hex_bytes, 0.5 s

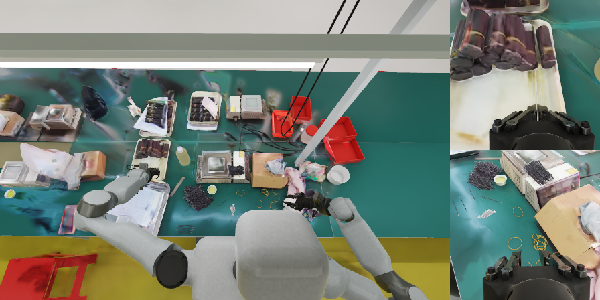R 319 1161 276, -57 76 30, 47 1 88, 32. L -422 1299 505, 5 84 54, 100 0 -9, 4. Camera 1330, 0 90 44, 100 0 0

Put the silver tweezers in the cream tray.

7FB8067FF800800800A4D7C77F685C7FD805807B44
